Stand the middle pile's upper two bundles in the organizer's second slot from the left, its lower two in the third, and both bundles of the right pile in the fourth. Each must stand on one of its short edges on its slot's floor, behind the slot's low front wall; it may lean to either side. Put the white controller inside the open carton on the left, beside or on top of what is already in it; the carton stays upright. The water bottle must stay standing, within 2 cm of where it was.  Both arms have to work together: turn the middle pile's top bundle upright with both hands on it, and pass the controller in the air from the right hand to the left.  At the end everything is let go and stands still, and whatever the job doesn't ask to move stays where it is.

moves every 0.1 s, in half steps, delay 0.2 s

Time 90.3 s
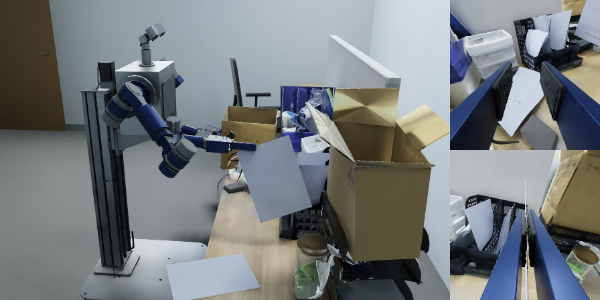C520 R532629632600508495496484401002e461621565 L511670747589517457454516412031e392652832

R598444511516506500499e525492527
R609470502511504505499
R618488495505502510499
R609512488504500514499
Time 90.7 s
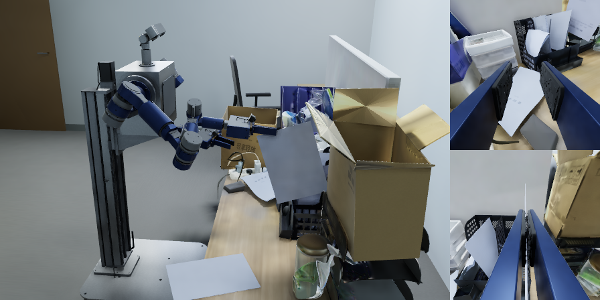C520 R553616636599511491491499400002e469618573 L511670747589517457454516412031e392652832

R601528485506500515499e508506515
R589556482506500517499e504520518
R576578482506500521499
R564594479506500521499
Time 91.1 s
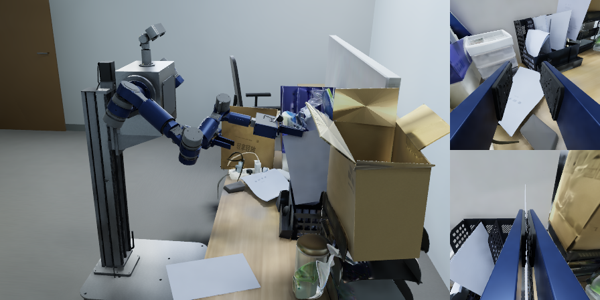C520 R576620633597521490490500400002e472616576 L511670747589517457454516412031e392652832

R554604480508500519499
R538600482506500515499e492536517
R529586487505498511499e490538517
R517566490503500508499
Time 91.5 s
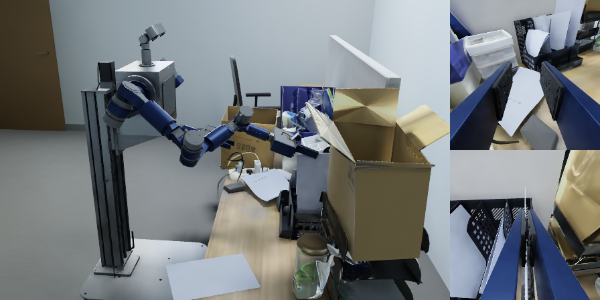C520 R590640628593536492490504401002e473619579 L511670747589517457454516412031e392652832

R510542495502500504499
R508528497
R508522495502500502499
R504512498
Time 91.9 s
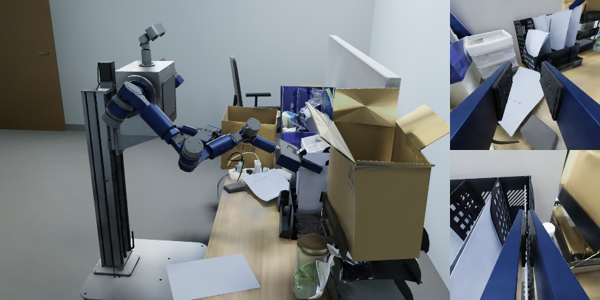C520 R593653626591541493490505401002e471624581 L511670747589517457454516412031e392652832

hold
hold
hold
R500500502500500502514
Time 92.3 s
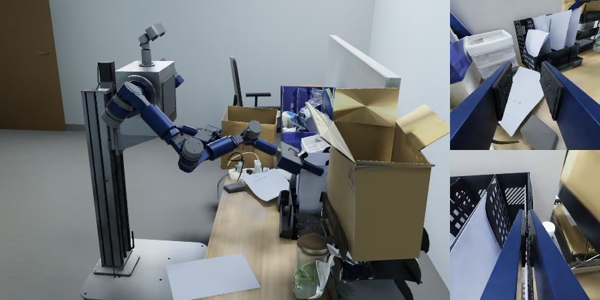C520 R594655626591541493490506401002e471625581 L511670747589517457454516412031e392652832

R500500502500500500508
hold
hold
hold
hold
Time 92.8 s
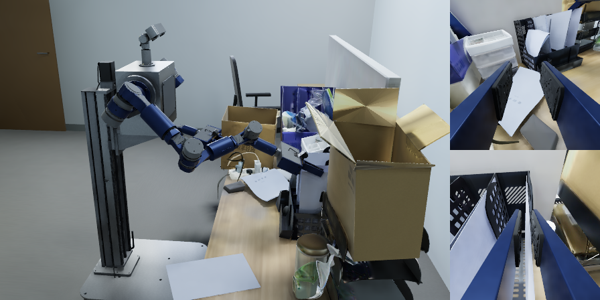C520 R594655626591541493490506401010e471625582 L511670747589517457454516412031e392652832

hold
R478494500498500500500
R454488501496500502500
R427498498486502504500
R407508494480504504500
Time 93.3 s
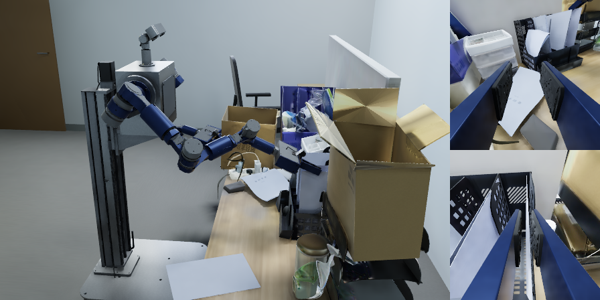C520 R591654627591542494491505401010e470625580 L511670747589517457454516412031e392652832

R398526491472504505500
R398538489466504506500e470540497
R400546483464504506500e466548504
R401548481464502506500
